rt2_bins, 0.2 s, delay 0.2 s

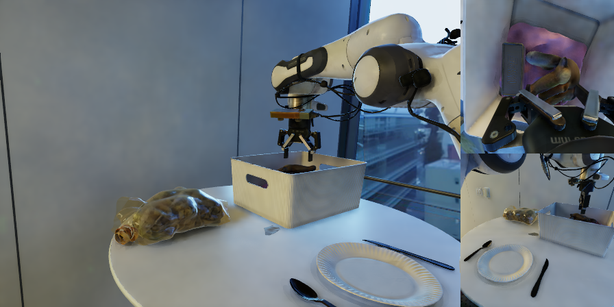R 619 -355 158, -1 0 -100, 98 17 -1, 88. Camera 35 476 327, 74 -65 -15, -66 -75 3

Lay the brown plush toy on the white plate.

0 128 128 128 128 128 128 0
